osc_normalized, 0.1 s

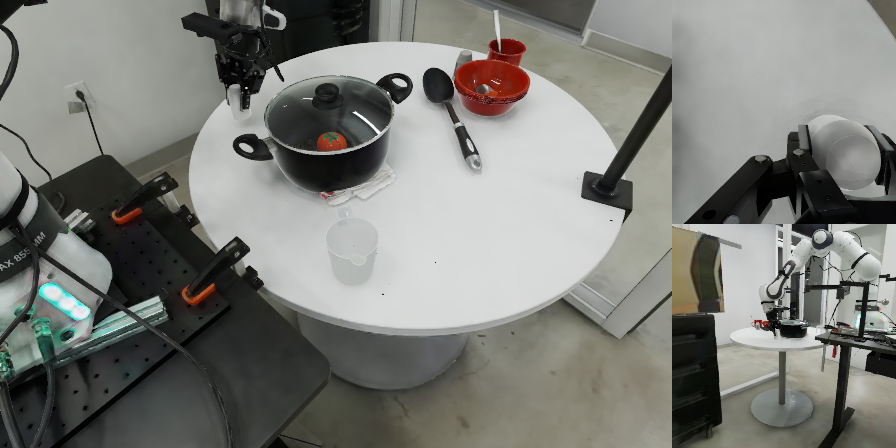R 476 267 62, -34 -4 -94, -10 99 -1, 39. Camera 59 -467 582, 45 47 -76, 69 -72 -4

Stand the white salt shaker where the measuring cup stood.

[-0.043, 0.015, -0.011, 0.001, 0.000, -0.045, 1.00]
